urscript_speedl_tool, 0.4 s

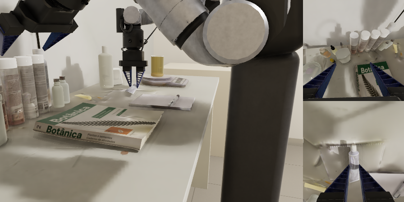R -75 212 1049, 0 100 0, 98 0 -22, 28. L -267 27 538, -71 61 35, 42 -3 91, 103. Camera 244, 0 26 97, 100 0 0

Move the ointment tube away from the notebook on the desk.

speedl(in_tool([0.003, -0.004, 0.023, 0.00, 0.00, 0.00]), a=5) # right
rq_move(255) # right
speedl(in_tool([0.000, 0.000, 0.000, 0.00, 0.00, 0.00]), a=5) # left
rq_move(0) # left
